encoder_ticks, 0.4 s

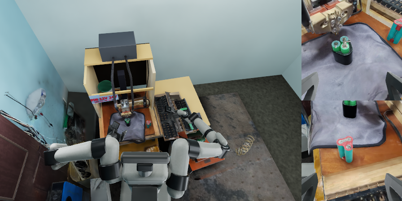R joints -29 59 -44 -98 29 -6 -57, 441 -114 130, 3 84 -54, 100 -3 1, 80. L joints -29 85 -78 -126 45 -18 16, 348 182 124, 76 -43 -48, -49 -87 0, 80. Camera -193 -10 1291, 56 -1 -83, 1 -100 2
1718,2722,1547,935,2380,1984,1400,80,1717,3015,1160,618,2562,1844,2231,80

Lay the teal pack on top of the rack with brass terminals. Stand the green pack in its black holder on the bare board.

1725,2714,1515,905,2346,2019,1462,70,1838,2973,1237,662,2501,1745,2268,80
